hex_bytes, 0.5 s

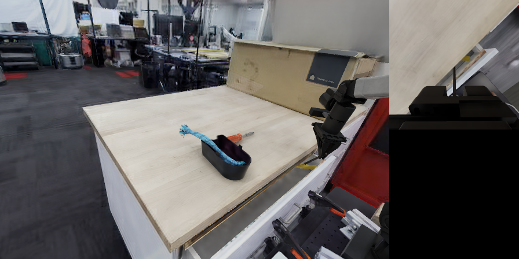R 501 379 563, -2 99 14, 99 4 -13, 7. Camera 393, 4 48 88, 100 -8 0

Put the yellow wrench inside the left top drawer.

7C66F795A8BEA1FC0BFFF
